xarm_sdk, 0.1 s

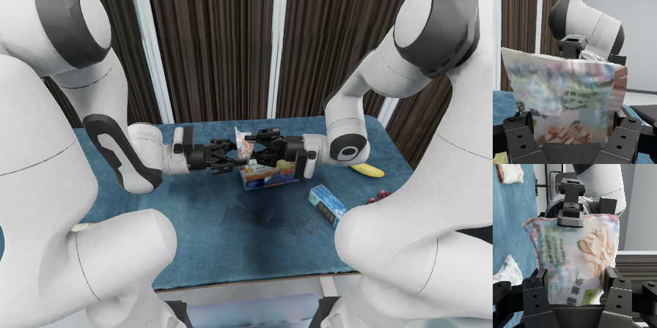R 413 5 207, 6 100 1, 0 -1 100, 46. L 397 19 199, 9 -100 2, -99 -9 10, 62. Camera -205 21 749, 71 -1 -70, -2 -100 0
right.set_servo_cartesian([413.0, 4.6, 207.5, 89.3, 0.1, 176.3])
right.set_gripper_position(463)
left.set_servo_cartesian([396.7, 19.4, 198.9, 79.2, -84.4, 16.1])
left.set_gripper_position(624)

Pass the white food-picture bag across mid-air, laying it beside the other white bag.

right.set_servo_cartesian([413.5, 5.9, 207.5, 89.3, 0.1, 176.2])
right.set_gripper_position(850)
left.set_servo_cartesian([396.6, 19.3, 199.2, 78.6, -84.4, 16.7])
left.set_gripper_position(626)
